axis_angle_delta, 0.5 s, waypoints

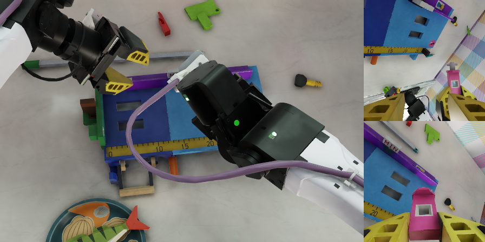R 334 -103 216, 71 -4 -70, 49 -69 54, 24. L 374 43 225, 0 -71 -71, 50 -61 61, 40. Camera 3 2 859, 40 -5 -91, -3 -100 4

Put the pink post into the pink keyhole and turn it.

right position: 0.2 -6.8 -3.7; rotation: 0.14 0.86 -0.48 14.5; gripper: 0.0
left position: 2.0 0.1 2.2; rotation: 0.19 -0.81 -0.55 9.8; gripper: 3.4
